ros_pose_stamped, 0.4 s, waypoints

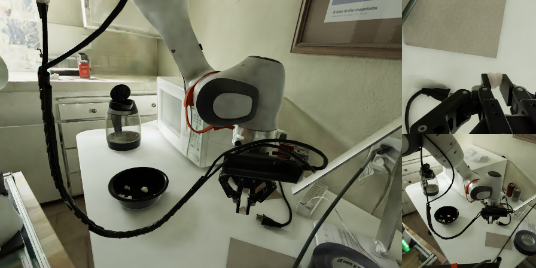R 438 -366 101, 2 -4 -100, -53 85 -4, 19. Camera 46 -537 444, 71 60 -36, 67 -74 9
pose: {position: {x: 0.4376, y: -0.3665, z: 0.1009}, orientation: {x: -0.277, y: 0.961, z: -0.020, w: 0.006}}
gripper: {position: 0.0194}

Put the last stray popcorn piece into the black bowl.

pose: {position: {x: 0.3889, y: -0.2127, z: 0.1018}, orientation: {x: -0.276, y: 0.961, z: -0.012, w: 0.002}}
gripper: {position: 0.0193}
